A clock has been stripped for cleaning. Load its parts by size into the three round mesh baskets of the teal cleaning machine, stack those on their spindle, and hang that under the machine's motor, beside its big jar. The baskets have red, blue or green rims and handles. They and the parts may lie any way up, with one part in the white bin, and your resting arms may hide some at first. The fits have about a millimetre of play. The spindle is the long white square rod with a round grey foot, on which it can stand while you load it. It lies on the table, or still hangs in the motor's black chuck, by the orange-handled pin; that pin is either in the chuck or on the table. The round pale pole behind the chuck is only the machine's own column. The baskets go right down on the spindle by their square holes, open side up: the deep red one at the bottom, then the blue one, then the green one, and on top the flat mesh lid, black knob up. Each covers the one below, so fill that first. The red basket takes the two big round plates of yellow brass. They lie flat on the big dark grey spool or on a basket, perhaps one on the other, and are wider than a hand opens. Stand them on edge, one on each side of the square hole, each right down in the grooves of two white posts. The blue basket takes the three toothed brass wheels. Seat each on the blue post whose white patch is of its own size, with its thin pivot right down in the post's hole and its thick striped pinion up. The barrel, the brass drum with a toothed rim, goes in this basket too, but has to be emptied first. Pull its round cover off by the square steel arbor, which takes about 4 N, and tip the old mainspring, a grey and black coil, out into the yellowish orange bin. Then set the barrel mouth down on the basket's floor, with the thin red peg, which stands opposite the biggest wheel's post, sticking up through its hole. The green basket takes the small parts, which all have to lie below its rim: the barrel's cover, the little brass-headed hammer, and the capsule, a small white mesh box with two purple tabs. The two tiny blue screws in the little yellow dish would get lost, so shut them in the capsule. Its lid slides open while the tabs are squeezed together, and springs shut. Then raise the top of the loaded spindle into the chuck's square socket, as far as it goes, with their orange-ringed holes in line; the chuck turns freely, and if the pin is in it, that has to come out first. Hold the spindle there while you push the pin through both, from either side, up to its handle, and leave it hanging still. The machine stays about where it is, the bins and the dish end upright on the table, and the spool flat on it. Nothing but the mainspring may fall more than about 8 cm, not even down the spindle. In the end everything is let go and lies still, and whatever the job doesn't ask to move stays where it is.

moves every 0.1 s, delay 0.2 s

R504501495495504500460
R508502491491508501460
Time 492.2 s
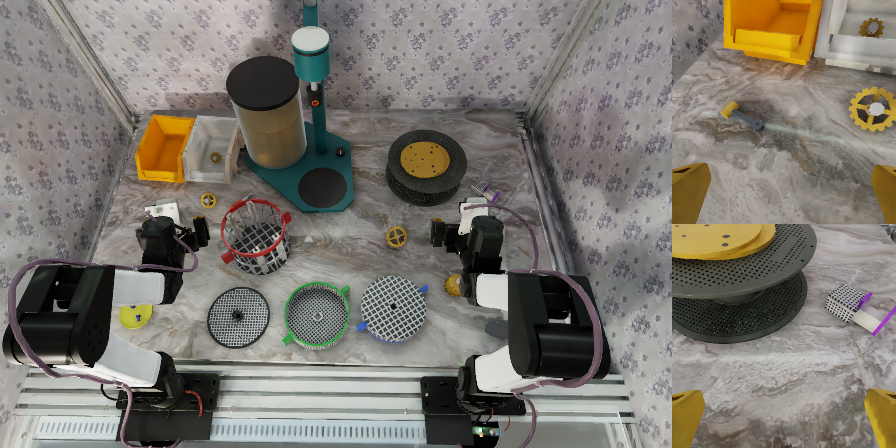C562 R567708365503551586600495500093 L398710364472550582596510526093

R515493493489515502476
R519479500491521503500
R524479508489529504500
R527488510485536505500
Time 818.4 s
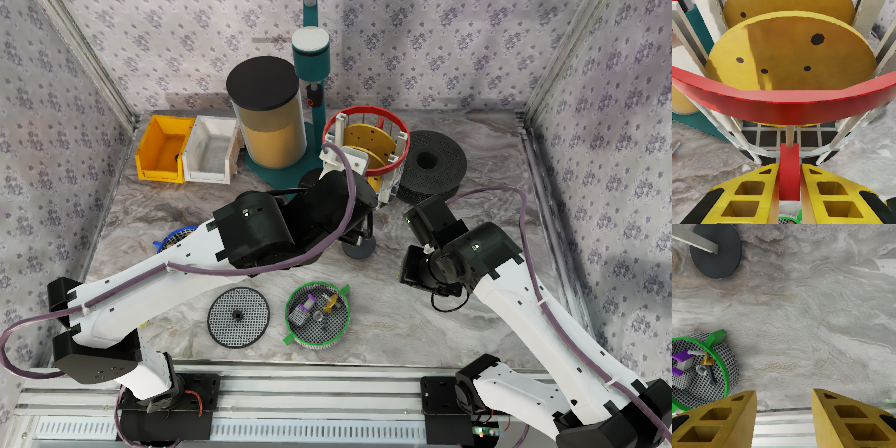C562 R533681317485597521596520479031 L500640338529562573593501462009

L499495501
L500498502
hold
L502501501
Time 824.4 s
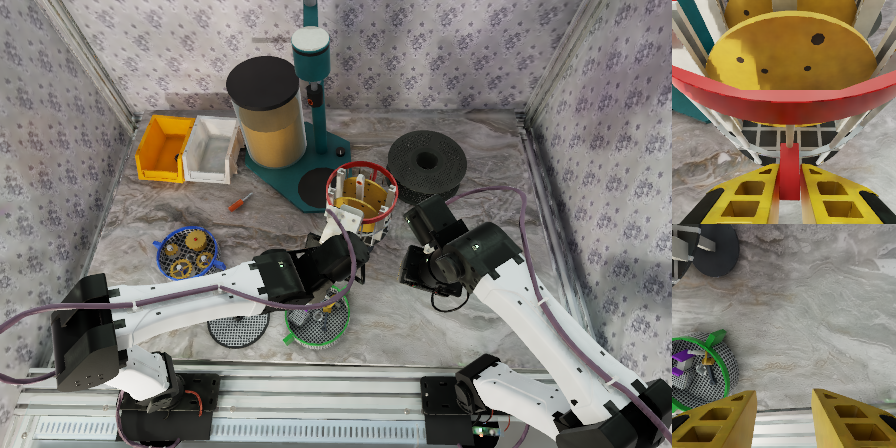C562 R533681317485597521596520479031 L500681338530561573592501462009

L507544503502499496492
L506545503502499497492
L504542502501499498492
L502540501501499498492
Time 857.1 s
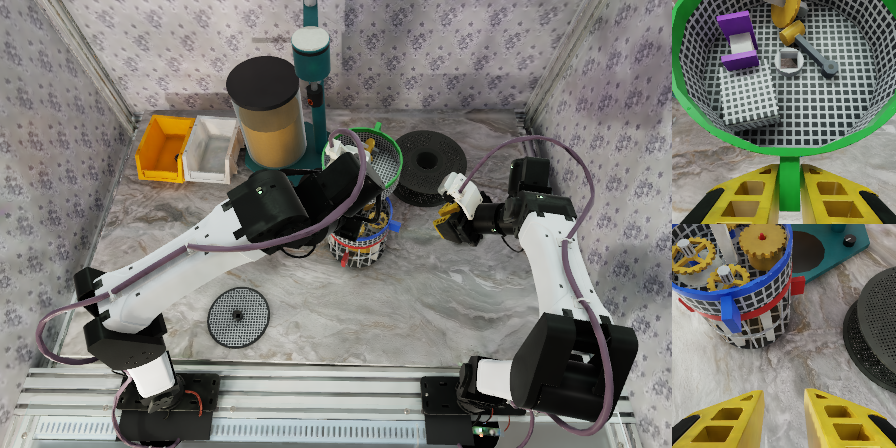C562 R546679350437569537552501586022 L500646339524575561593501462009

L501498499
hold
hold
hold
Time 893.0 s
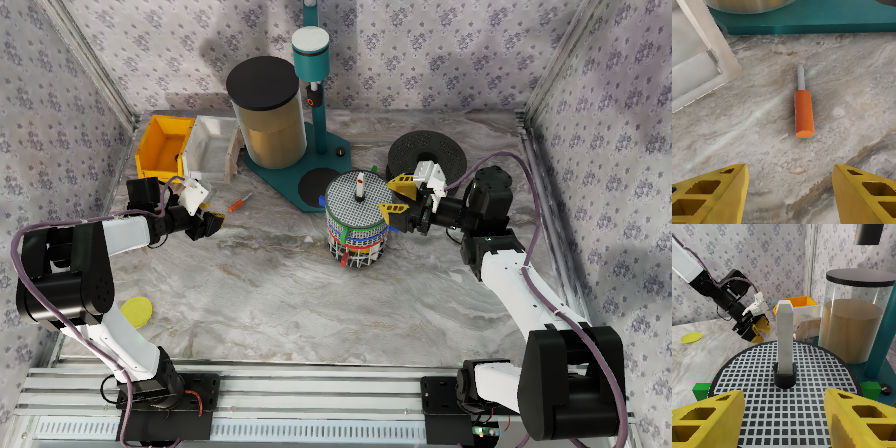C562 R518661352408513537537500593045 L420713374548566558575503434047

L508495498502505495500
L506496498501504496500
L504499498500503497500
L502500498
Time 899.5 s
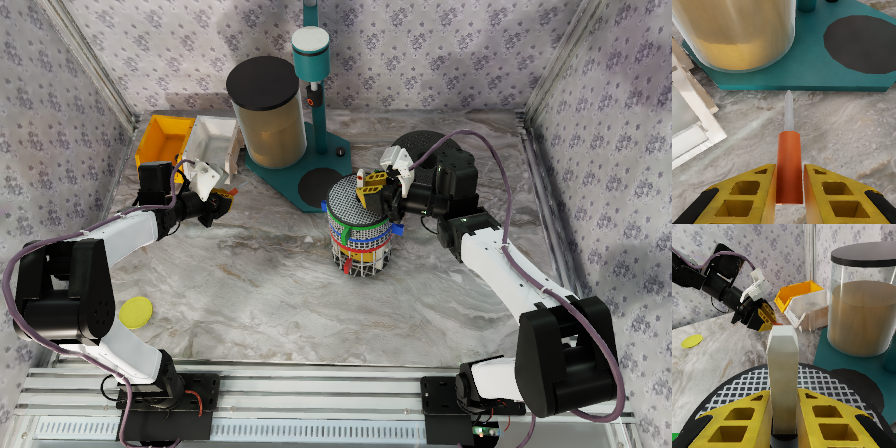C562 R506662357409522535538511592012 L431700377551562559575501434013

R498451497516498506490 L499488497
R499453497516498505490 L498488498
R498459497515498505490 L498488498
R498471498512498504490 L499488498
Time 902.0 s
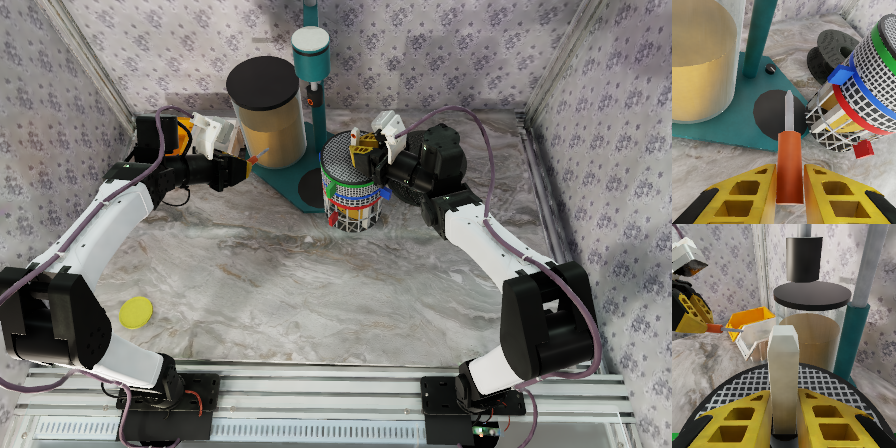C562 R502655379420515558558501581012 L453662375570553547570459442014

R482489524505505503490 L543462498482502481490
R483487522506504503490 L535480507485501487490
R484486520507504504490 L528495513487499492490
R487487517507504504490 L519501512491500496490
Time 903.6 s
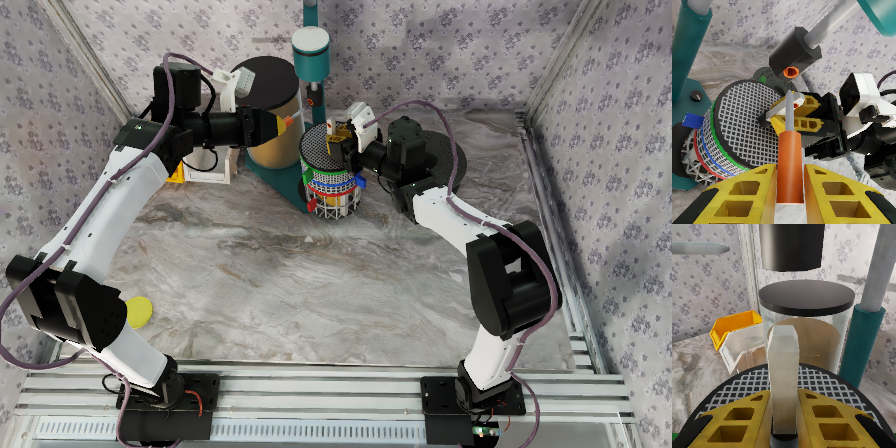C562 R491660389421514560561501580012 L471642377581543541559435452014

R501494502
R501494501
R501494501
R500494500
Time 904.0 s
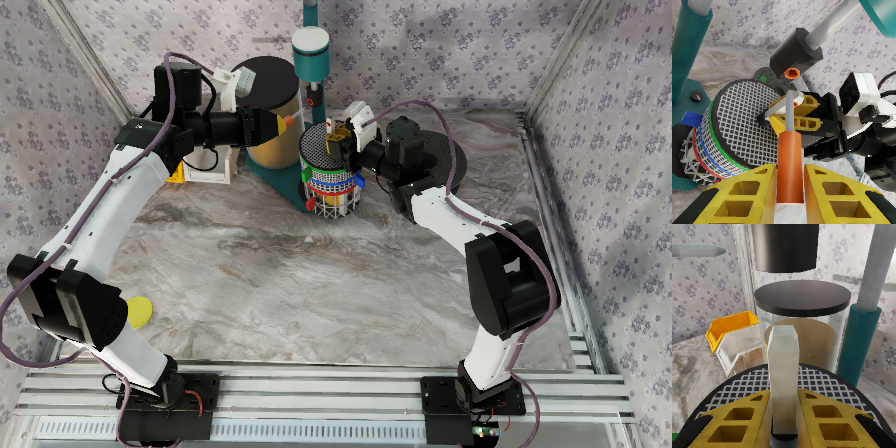C562 R491660389422514562562501578012 L471641377581543541559435452014

R500494500
R500494500
R500494500
R498491501502499500490
R496488503503498500490
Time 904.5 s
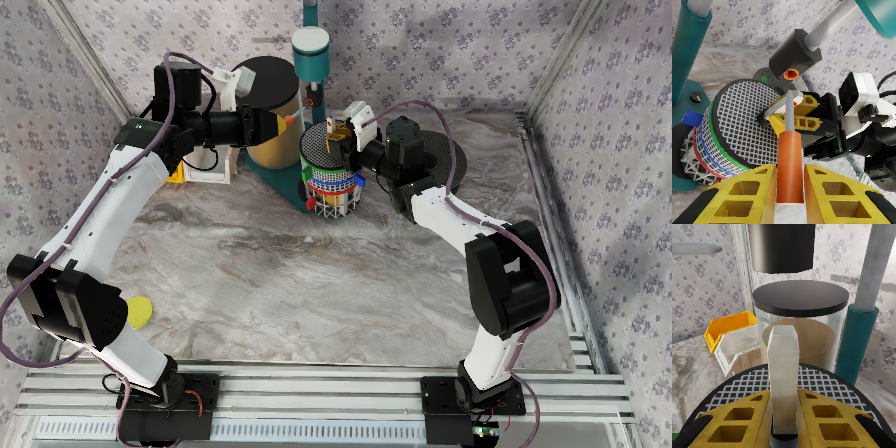C562 R491660390423514562563501578012 L471641377581542541559435451014

R495493503501498499490
R494501502499497499490
R495511500497497498490
R496517498496497498490
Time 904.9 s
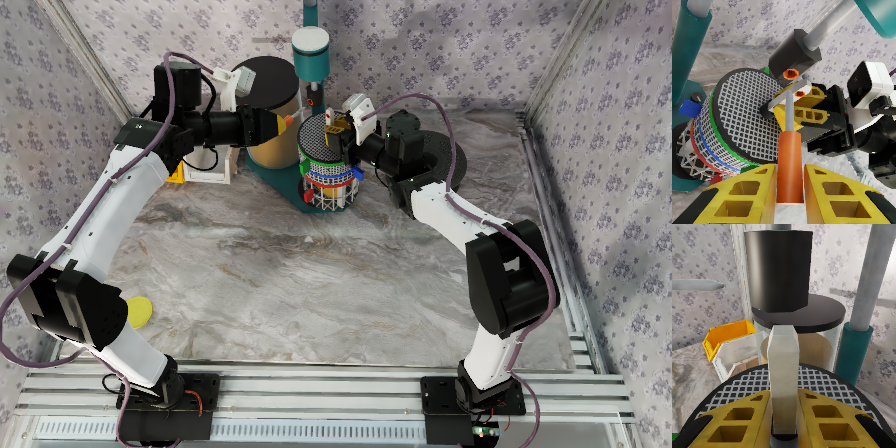C562 R490654391422510562563499578012 L471641377581542541559436451014

R496517497496497498490
R496512495496497498490
R497509495497497498490
R498508496497498498490
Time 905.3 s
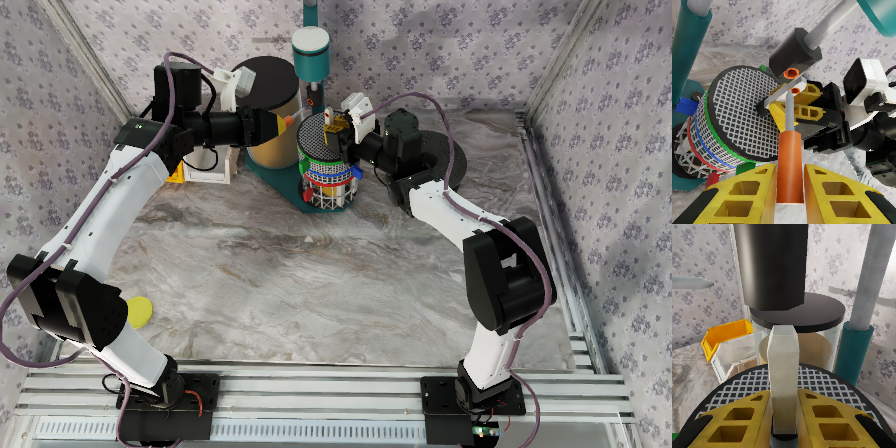C562 R490656392423511562563499578012 L471641377581543541559435451014

R499508497498499498490
R499507497
R498506497
R498506497
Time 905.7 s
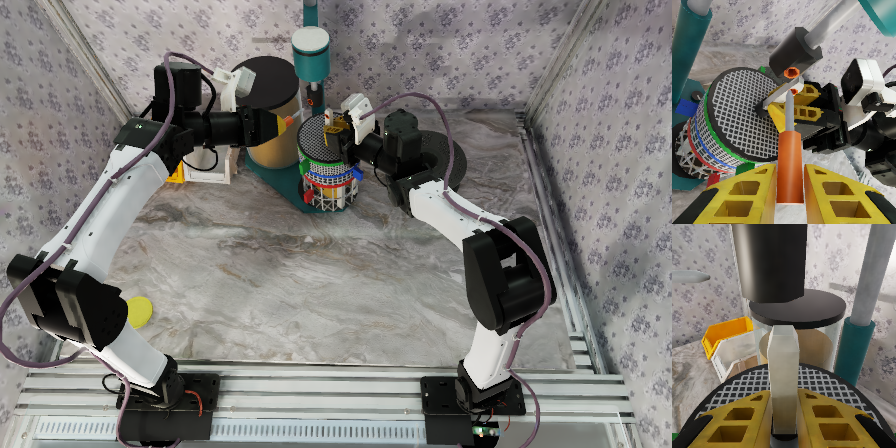C562 R490657392423512562563500578012 L471642377581543541559435451014

R499505497
R499505497
R500505498
R500504498
R500503498
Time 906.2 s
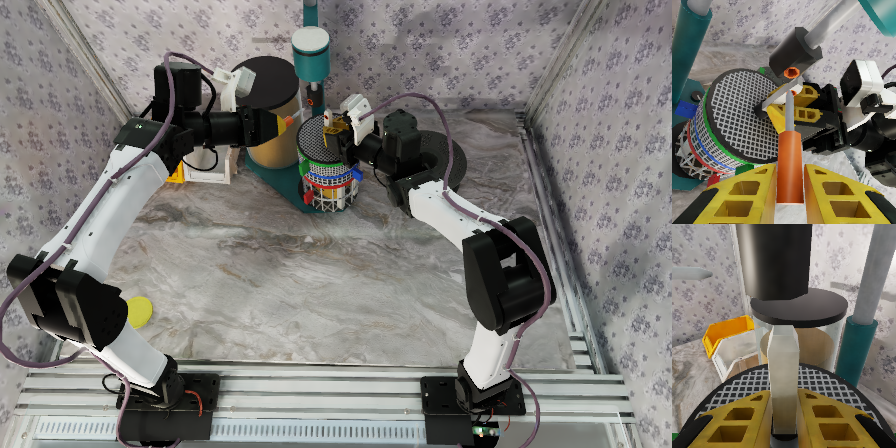C562 R490658392422513562562500578012 L471642377581543541559435451014

R500502498
R500502498
R500502498
R499502498
R498503498499499500490
R496503498498498501490
R495503499
R496503503498500501490
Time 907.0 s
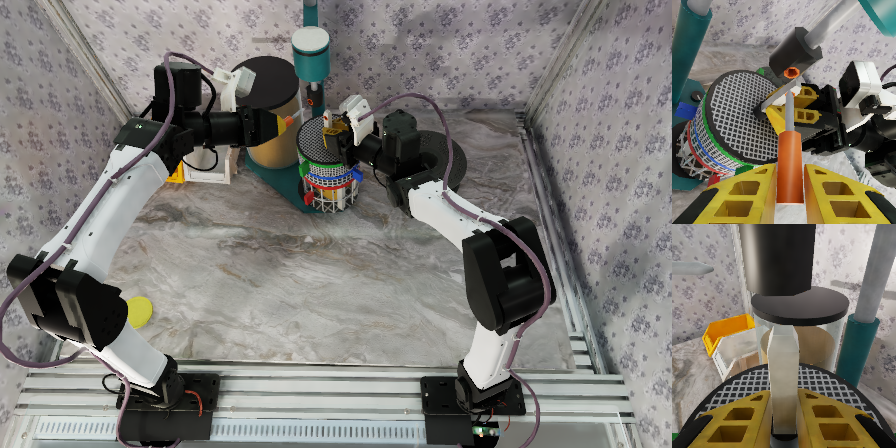C562 R489658392422514561562500579012 L471642377581543541559435451014

R496503507498502500490
R495503509
R495502511
R494498512
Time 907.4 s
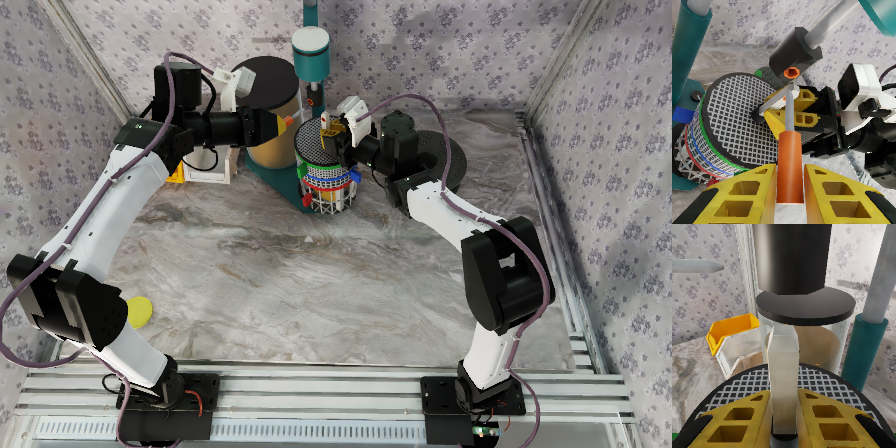C562 R488659391421515560561500580012 L471642377581543541559435451014

R494496513
R494496513500502501490
R494496513
R495495512
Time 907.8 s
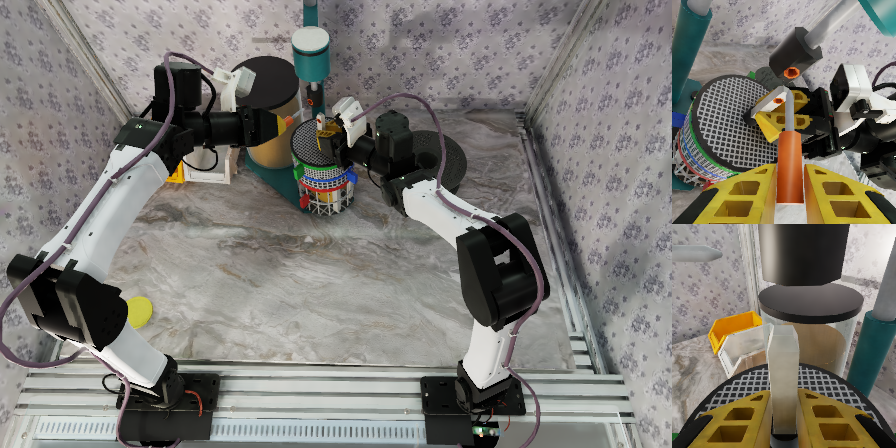C562 R485660392421515559560500580012 L471642377581543541559435451014

R495495512
R496494511
R497494511
R499494510
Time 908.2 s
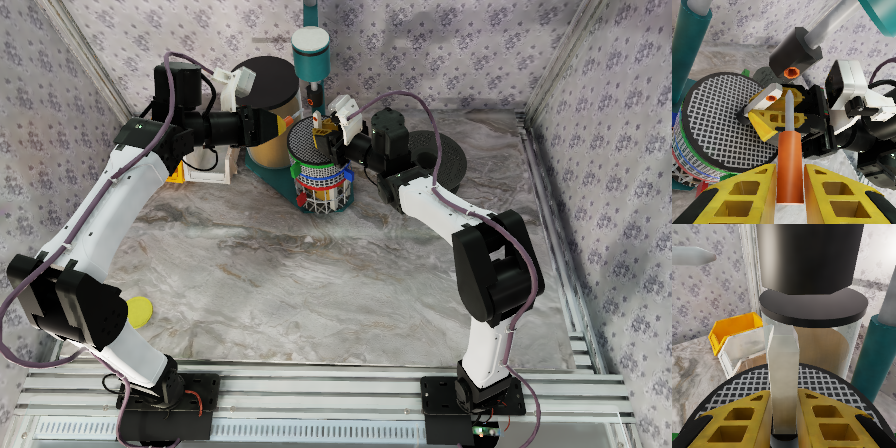C562 R483660393420515558559500581012 L471642377581543541559435451014

R500494510500503501490
R501494510501503501490
R501494510501503501490
R501494508501503501490
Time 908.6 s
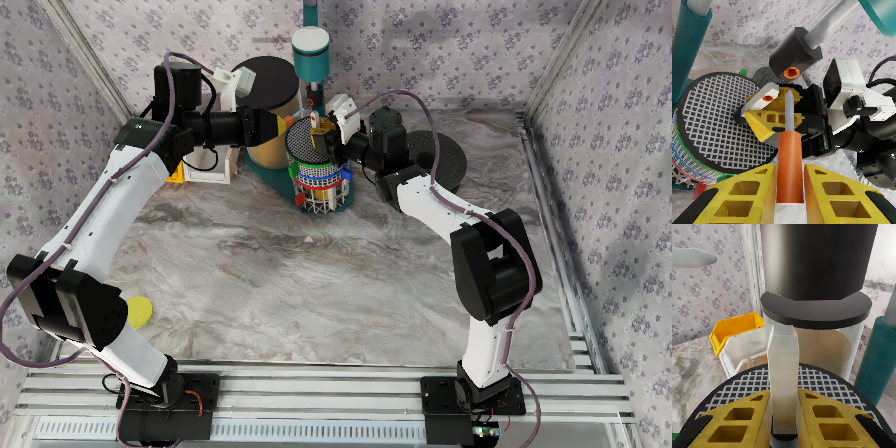C562 R483660393420515558559501581012 L471642377581543541559435451014

R502495505
R501495503
R501497501
R500498501
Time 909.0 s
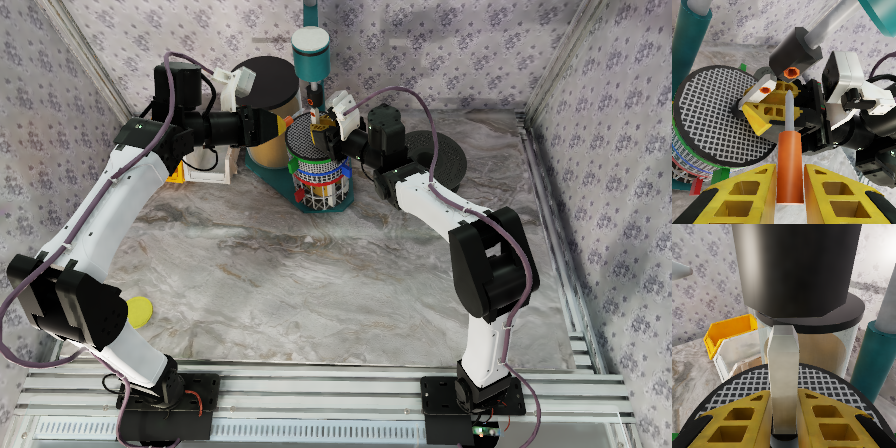C562 R483659395421515560561500580012 L471642377581543541559435451014

hold
hold
hold
hold
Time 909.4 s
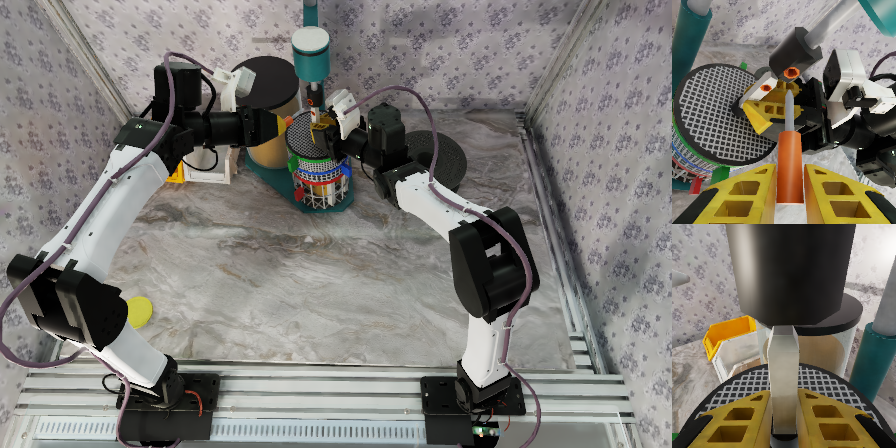C562 R483658395421514560561500579012 L471642377581543541559435451014

hold
R502500500500499500490
R504499500500497500490
R504496501
R502494501
R502494501
R503495500
R503499500
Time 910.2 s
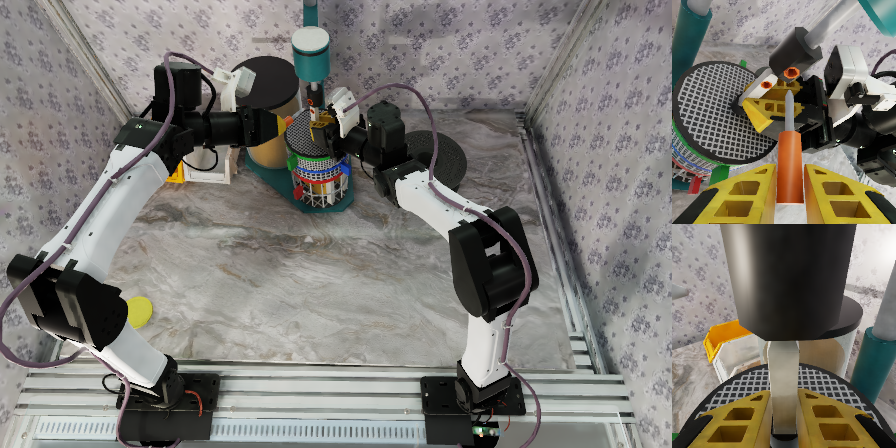C562 R482657396421514560560500580012 L471642377581543541559435451014

R504502499
R504502499
R503502499
R504501499
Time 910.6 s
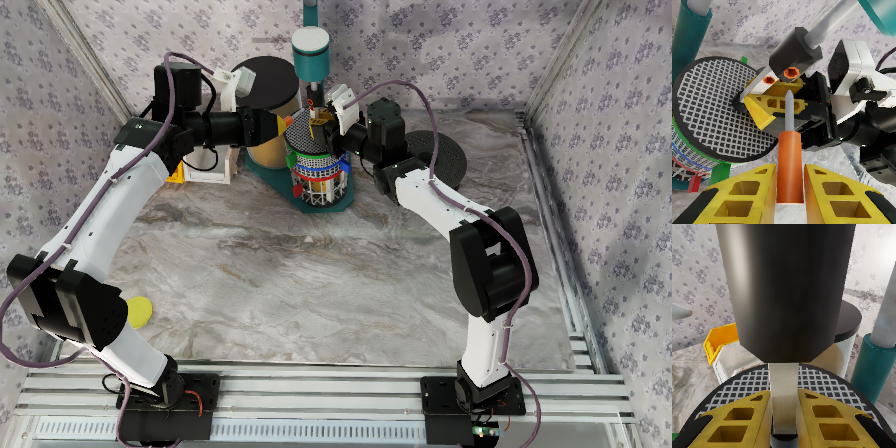C562 R482656396421514560560500580012 L471642377581543541559435451014

R503501499
R503501499
R502500499
hold
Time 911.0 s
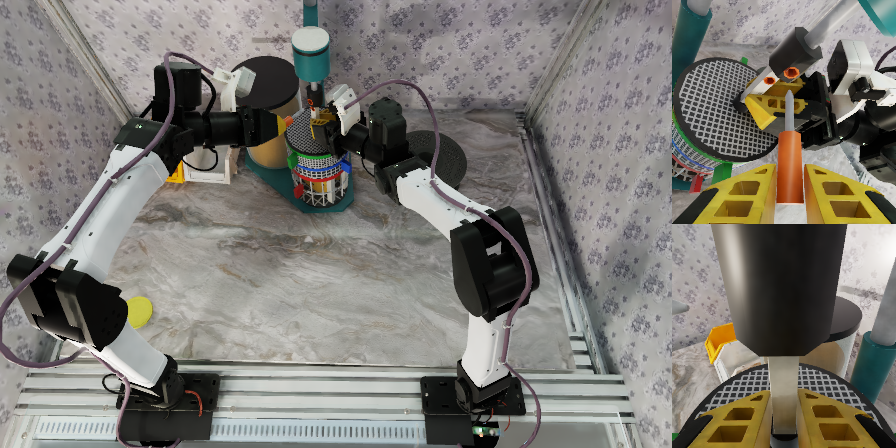C562 R483656396420514559560501580012 L471642377581543541559435451014

hold
hold
hold
hold
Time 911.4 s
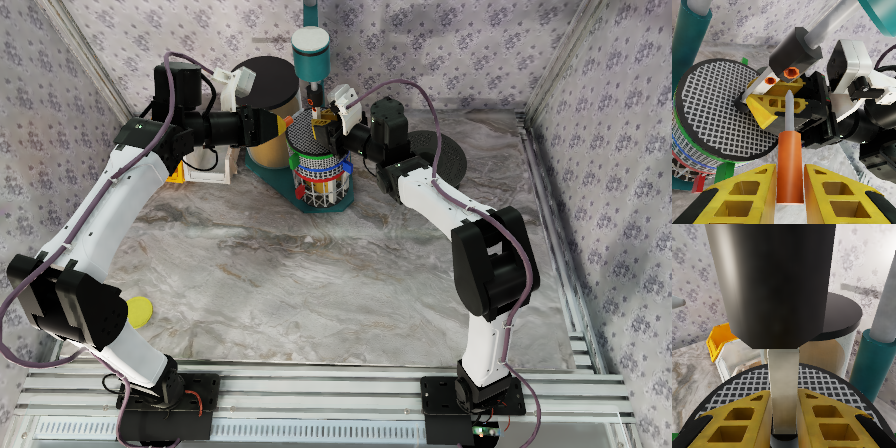C562 R483657396420515558559501581012 L471642377581543541559435451014

hold
R500492497502501501490
R500486494503501501490
R500485494503501501490
R500484495503501501490
R500483495
R500482496502501500490
R500479496
R499477496
R499475496503501501490
R499475496503501501490
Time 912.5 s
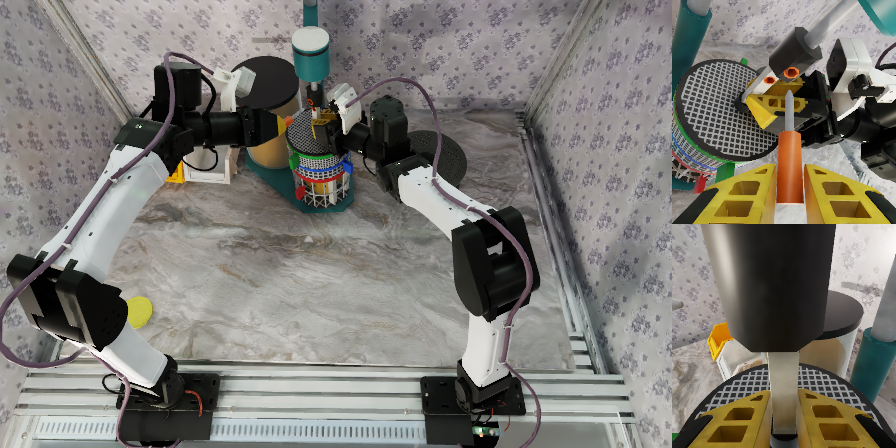C562 R483656396420516558559502581012 L471641377581543540559435451014

R500475497503501501490
R500472497504502501490
R500472497505501502490
R500471496506501502490
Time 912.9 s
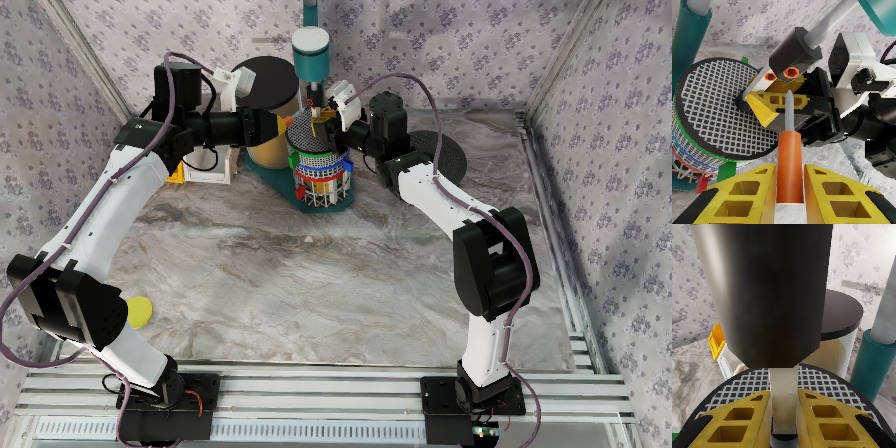C562 R483656396420519557559503581012 L471641377581543540559435451014

R500471497507502503490
R499471496507501503490
R499471496507501503490
R500471497507502503490
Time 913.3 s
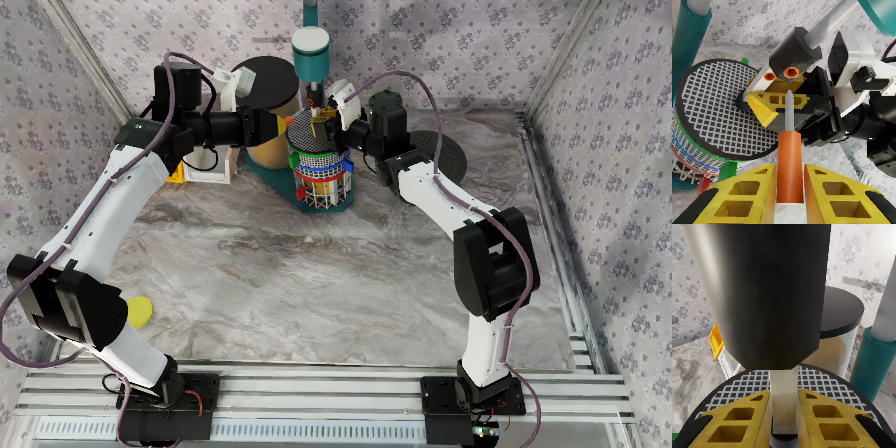C562 R483656396420520557559504581012 L471641377581543540559435451014

R501472497507502503490
R501472498507502503490
R501473497507501503490
R501473497507501503490
R501474497507500503490
R501474497507500503490
R501474498508499504490
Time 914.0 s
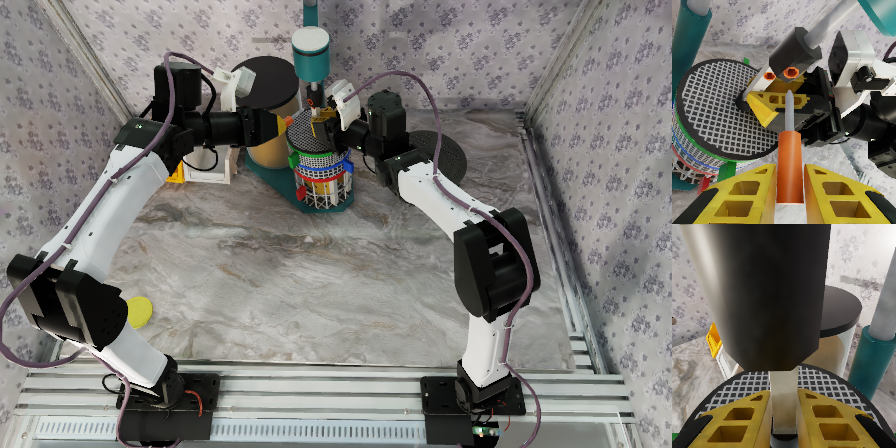C562 R483656396422521559561504579012 L471641377581543540559435451014

R500476499508499504490
R499477501508499504490
R498484503507499504490
R498495502505499503490
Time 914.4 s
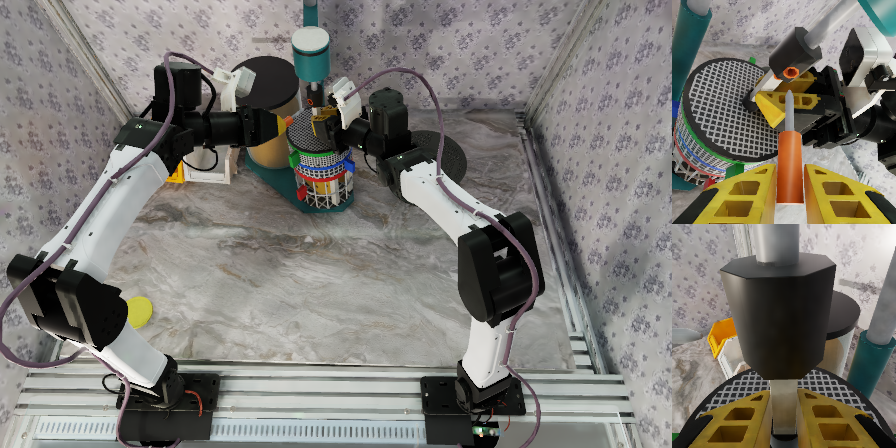C562 R484650395422519559561502579012 L471641377581543540559435451014

R497499501504499502490
R497499501504499502490
R498499502504499502490
R498499502504499502490
R498498502504499502490 L501500502499499500490
R497498501504499502490 L502500503499498501490
R498498502504499502490 L503499505
R498498502504499502490 L504498506
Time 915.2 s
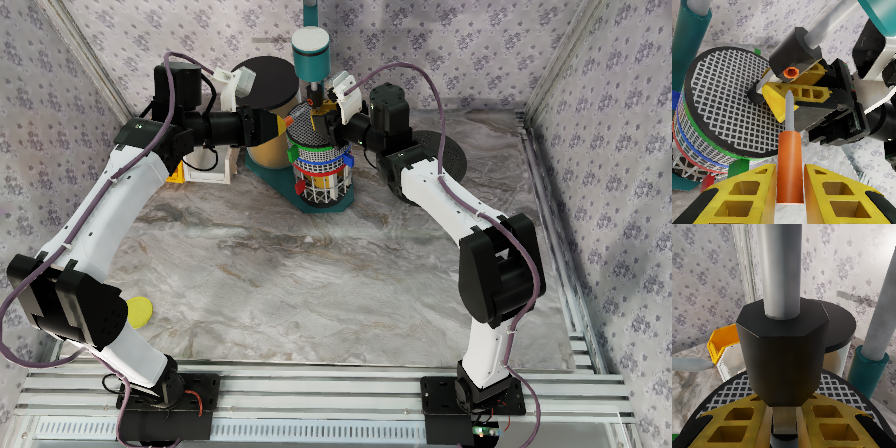C562 R484649395422518559561501579012 L471641377581543540559435451014

R498497502504499502490 L502502507499497501490
R497497501504499502490 L500508507497497501490
R498497501504499502490 L499512508496497502490
R498497502504499502490 L499512508497497502490
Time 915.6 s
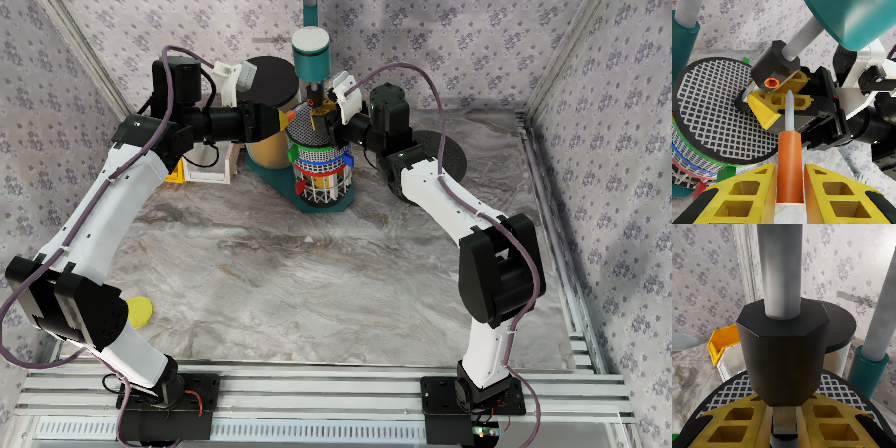C562 R484649395422518560561501580012 L473638376582541541557436449014

R498497502504499502490 L498512508497497502490
R498497501504499502490 L499512508497497502490
R498497501504499502490 L499512508497497502490
R498497501504499502490 L499511507497497502490
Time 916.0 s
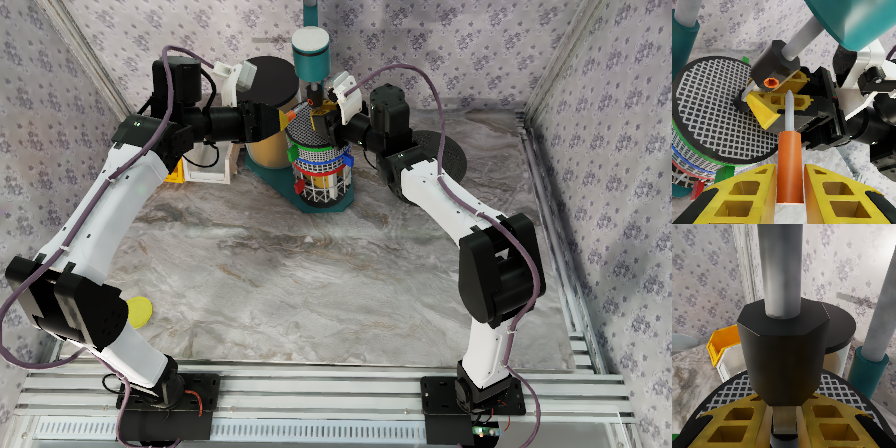C562 R484649395422517560561501579012 L473638377582541541557436450014

R498497501503499501490 L499509505498498502490
R498497501503499501490 L499504503
R498497501503499501490
R498497501503499501490
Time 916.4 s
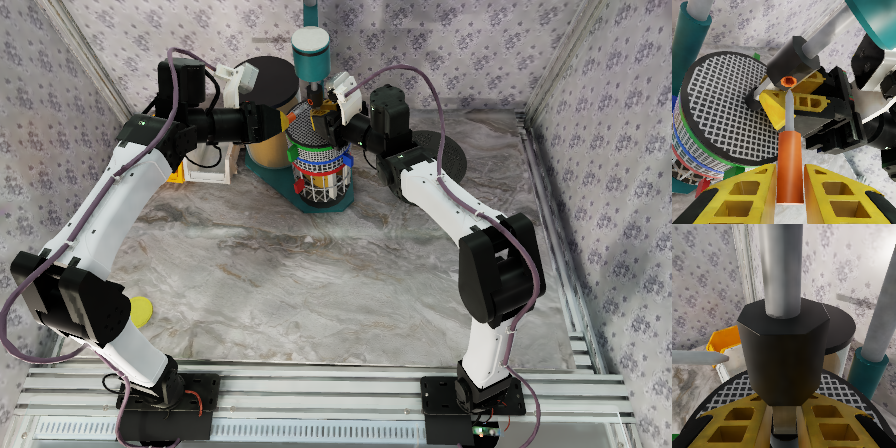C562 R484649395422516560561501579012 L472641378580544542560435453014

R498497501503499501490
R498497501503499501490
R498497501503499501490
R498497501503499501490 L501500500
R498497501503499501490 L501501500
R498497501503499501490 L502501501
R498497501503499501490 L503501502
R498497501503499501490 L503501503
R498497501503499501490 L502500503
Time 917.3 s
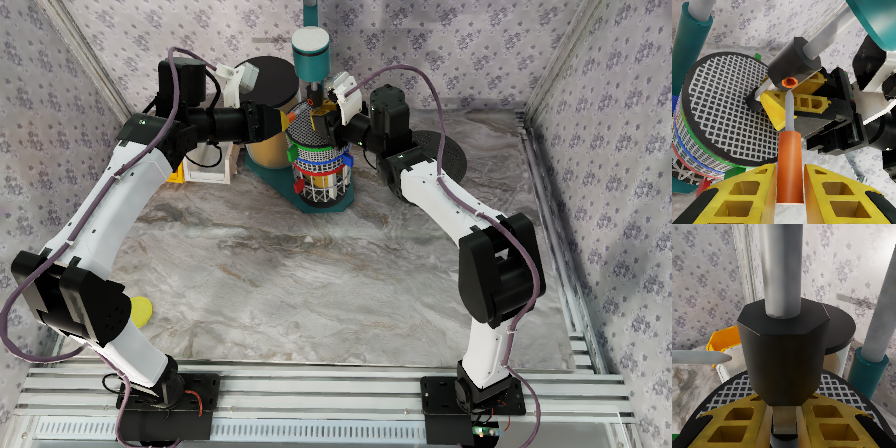C562 R484649395422516560561501579012 L473641379580544542560435453014

R498497501503499501490 L501499502
R498497501503499501490 L500498501
R498497501503499501490
R498497501503499501490
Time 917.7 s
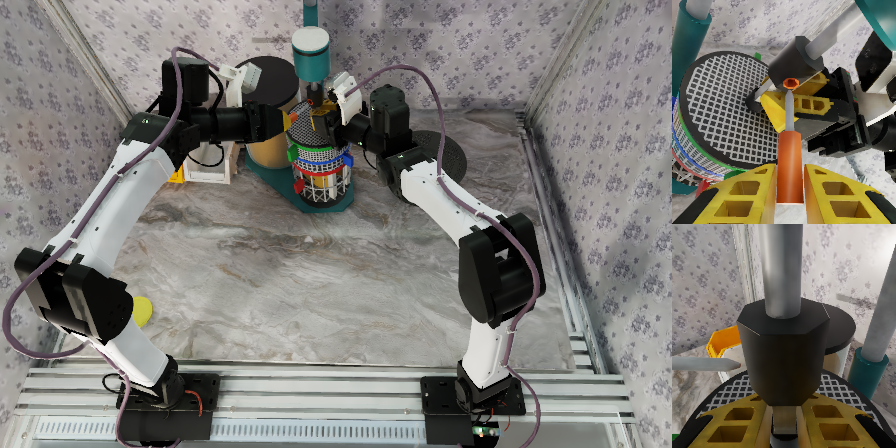C562 R484649395422516560561501579012 L473641379580544542560436453014

R498497501503499501490
R498497501503499501490
R498497501503499501490
R498497501503499501490
R498497502503499501490 L501498502
R498497501503499501490 L501497502
R498497501503499501490 L502498503501501499490
R498497501503499501490 L502501503
R498497501503499501490 L502502503
R498497501503499501490 L502501502
R498497501503499501490
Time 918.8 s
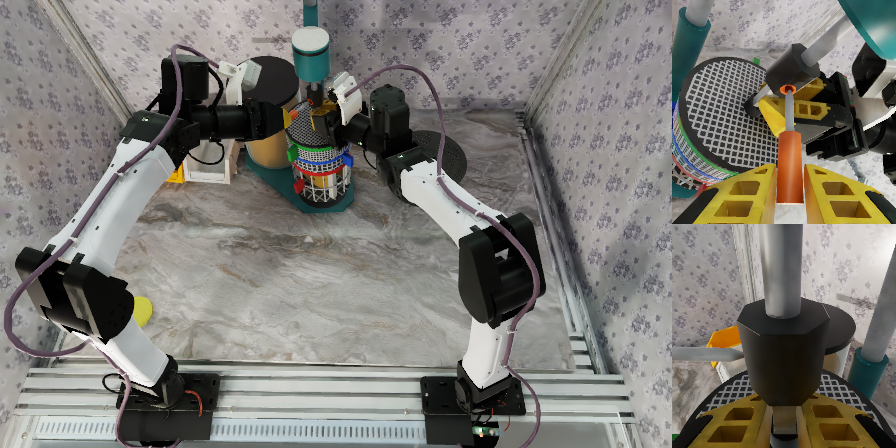C562 R484649395422516560561501579012 L473641380580544542560436452014

R498497501503499501490
R498497502503499501490 L501498500
R498497502503499501490
R498497501503499501490
R498497501503499501490
R498497501503499501490
R498497501503499501490
R498497501503499501490 L501501498499502500490
R498497501503499501490 L501503496498503501490
R498497502503499501490 L501506494497503502490
R498497501503499501490 L502506496497503503490
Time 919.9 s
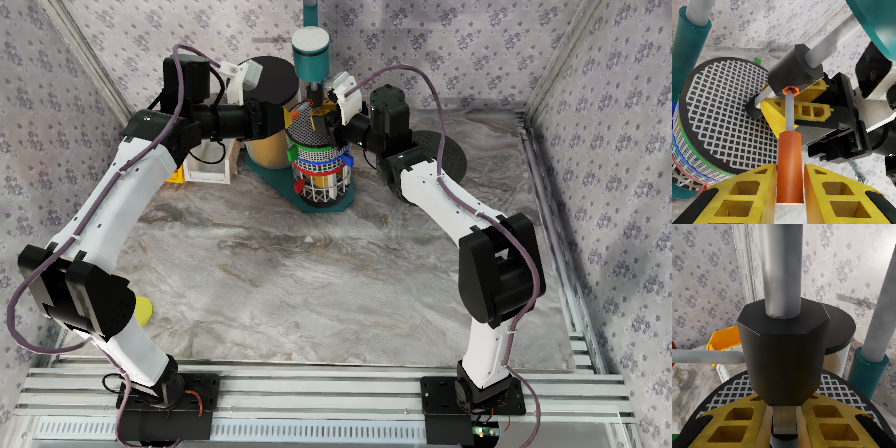C562 R484649395422516560561501579012 L474640381580543542560436452014

R498497501503499501490 L502506498497502503490
R498497501503499501490 L502506498497502502490
R498497502503499501490 L503505499497501501490
R498497501503499501490 L503504501496500501490
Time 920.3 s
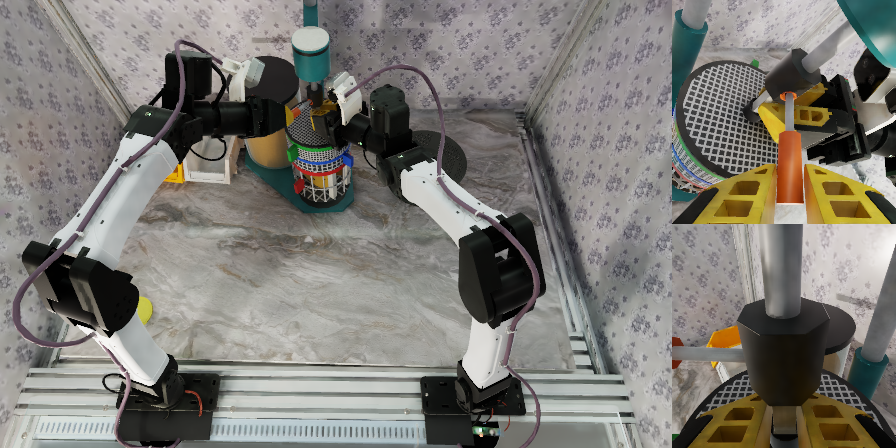C562 R484649395422516560561501579012 L475640382580544540560436451014

R498497501503499501490 L504504502496499501490
R498497501503499501490 L504504502496499500490
R498497501503499501490 L503503502496499500490
R498497501503499501490 L504503503497499501490
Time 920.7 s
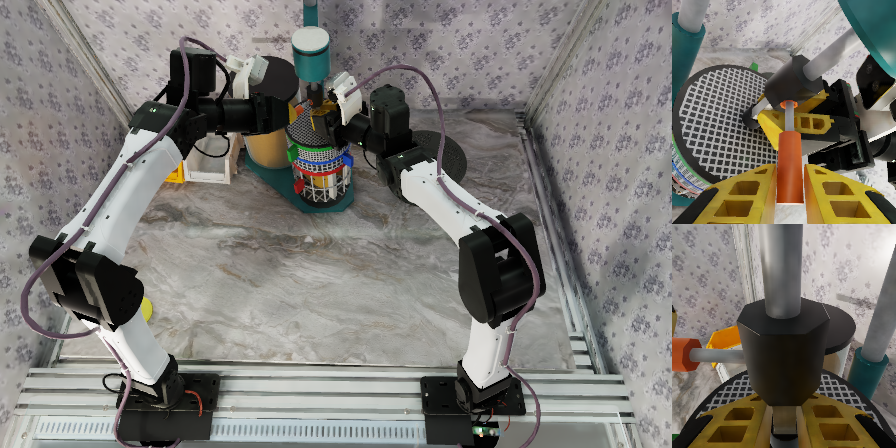C562 R484649395422516560561501579012 L476641383580544540559436451014

R498497501503499501490 L504503504497499501490
R498497501503499501490 L504502504
R498497501503499501490 L503502503
R498497501503499501490 L504501503498499500490
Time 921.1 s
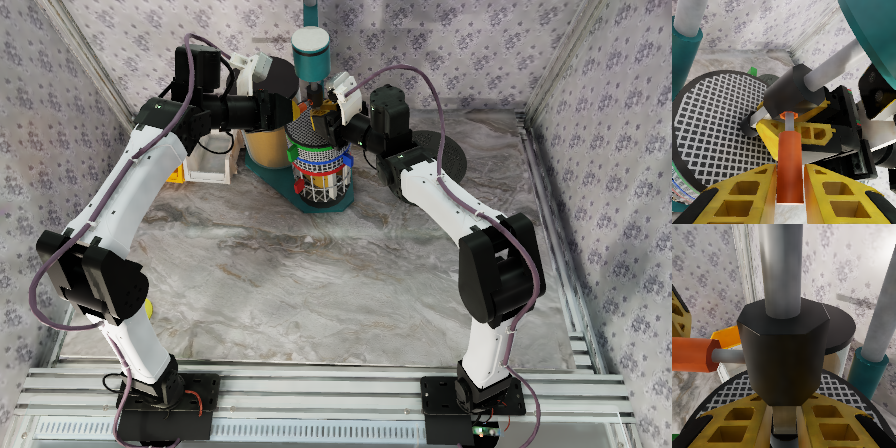C562 R484649395422516560561501579012 L477641385581544539559436451014

R498497502503499501490 L504500504
R498497502503499501490 L505500505
R498497501503499501490 L506500506500499500490
R498497501503499501490 L507500508
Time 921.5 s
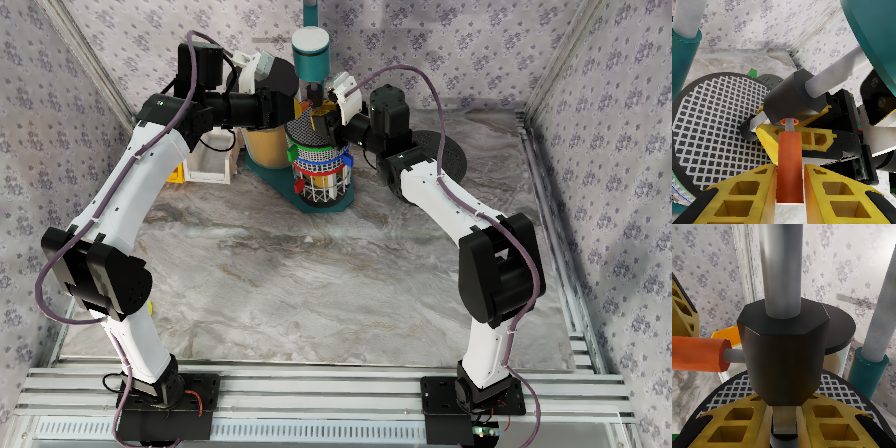C562 R484649396422516560561501579012 L478640386580545539559435452014

R498497501503499501490 L507500508
R498497501503499501490 L500500500500500500490
R498497501503499501490
R498497501503499501490
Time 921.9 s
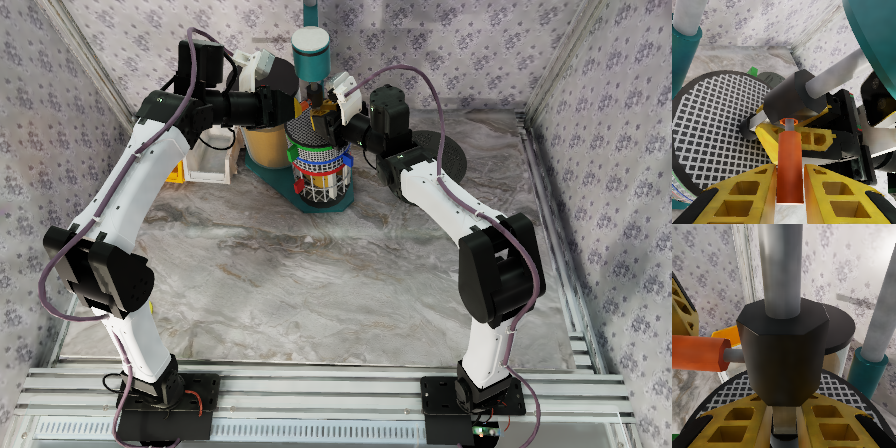C562 R484649396422516560561501579012 L478640386580546538560435453014

R498497501503499501490
R498497501503499501490 L502501503
R498497501503499501490 L503502506501498499490
R498497501503499501490 L502503506
R498497501503499501490 L504501507502498498490
R498497501503499501490 L506500509503498498490
R498497501503499501490 L507500509503498498490
R498497501503499501490 L508501509503498498490
R498497501503499501490 L507501509503498498490
R498497501503499501490 L507501509503498498490
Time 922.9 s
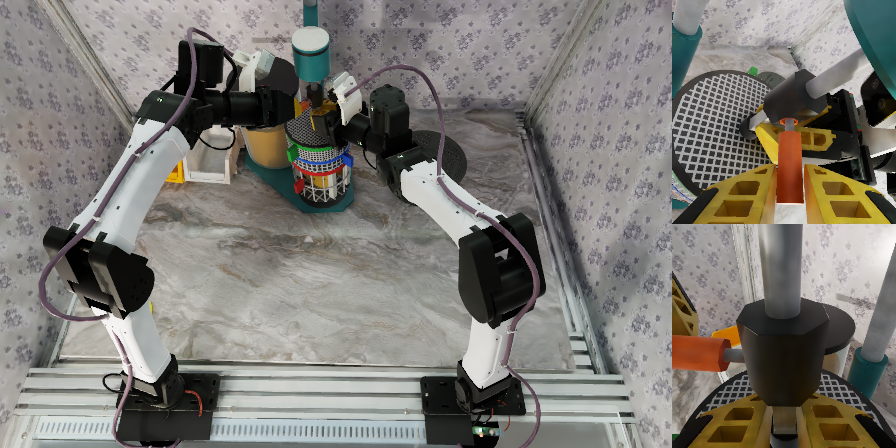C562 R484649396422516560561501579012 L478640386580546538560435454014

R498497501503499501490 L507501509503498499490
R498497501503499501490 L507501509504498499490
R498497501503499501490 L507501509504498499490
R498497501503499501490 L507501509504498499490
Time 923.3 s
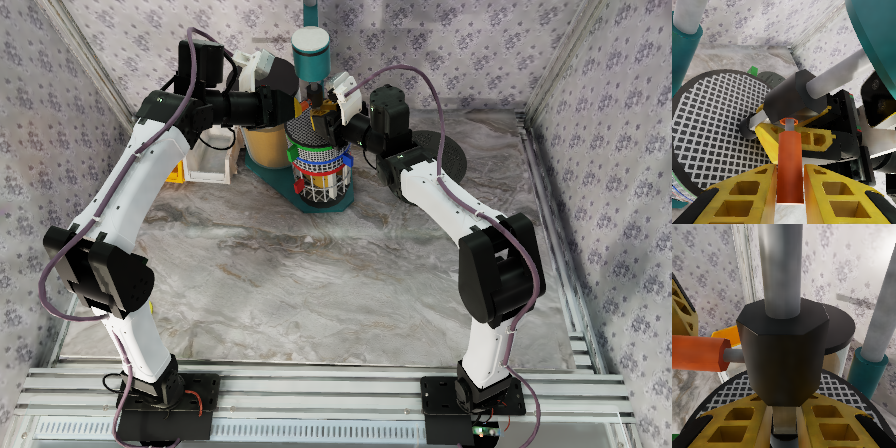C562 R484649396422516560561501579012 L478640386580546538559434454013

R498497501503499501490 L507501509504498499490
R498497501503499501490 L507501509504498499490
R498497501503499501490 L508500509504498498490
R498497501503499501490 L508498508504498498490
R498497501503499501490 L508500508504497498490
R498497501503499501490 L509502508503497498490
R498497501503499501490 L509502508504498498490
R498497501503499501490 L508501508504498499490
R498497501503499501490 L507501507504498499490
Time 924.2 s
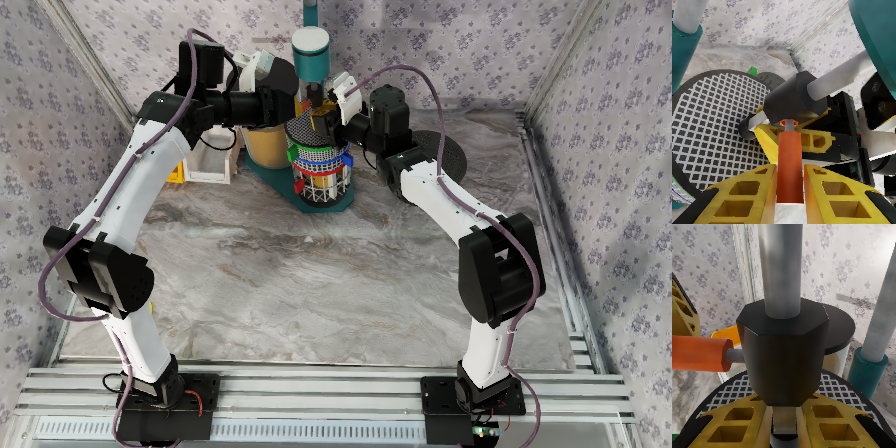C562 R484649396422516560561501579012 L478640386581545539559433455013

R498497501503499501490 L506501506503499499490
R498497501503499501490 L505501505503499499490
R498497501503499501490 L504501504
R499496502503499501490 L502501502
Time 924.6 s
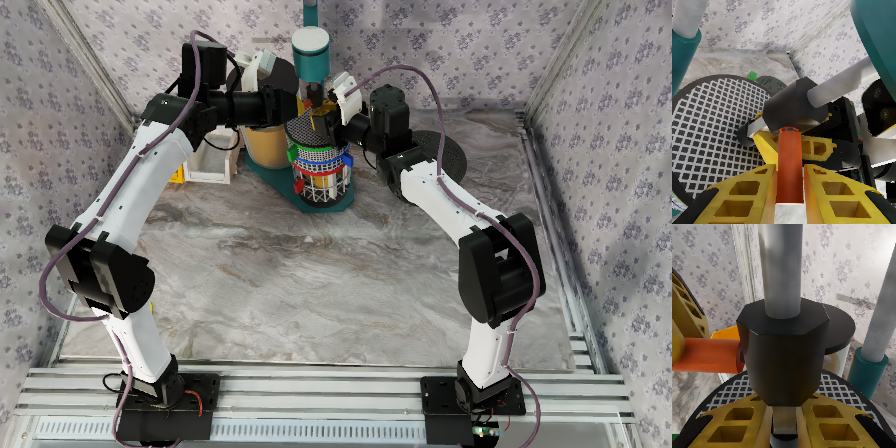C562 R484649396422516560561501579012 L480641387580544540559433454014

R499496502503499501490 L502500502
R498499501502499501532 L502501502501500500520
R498502500501499501532 L502501502501500500520
R499511500498500499524 L501501500501500500515
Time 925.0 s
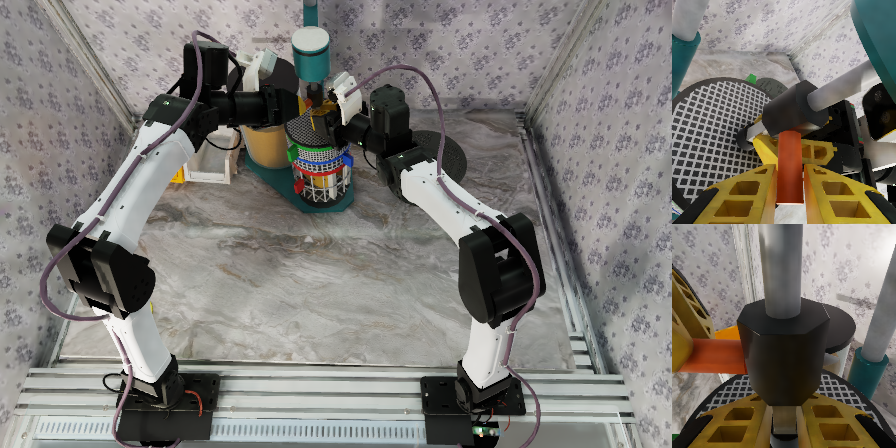C562 R483648395421515559560500580019 L480641387580543541559433455016

R503525502493503497500 L496507498497499501500
R503531502491504496500 L488510493494501502500
R504531502490504496500 L482512486491503503500
R504532502489504496500 L476508481490503503500
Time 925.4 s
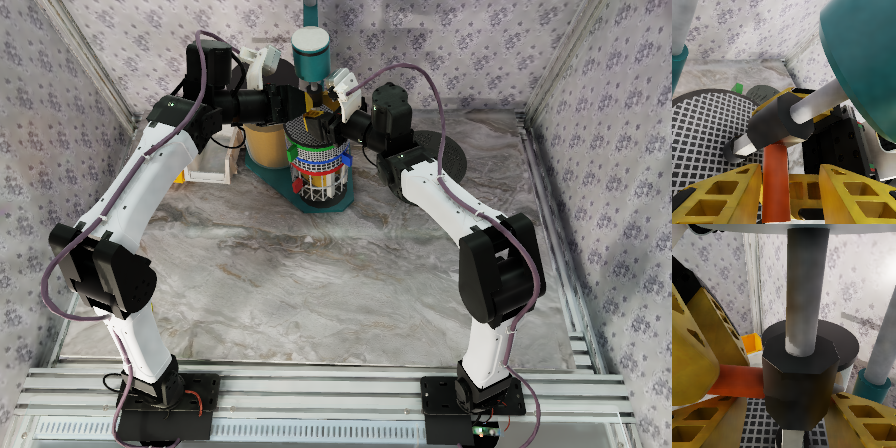C562 R482645395419509558558497582043 L482639388582540542557435451032

R504532502489504495500 L471505475489504502500
R505532502489504495500 L462495474491501502500
R506532501489503495500 L456485474495498502500
R511529498490502496500 L462474473499498501500
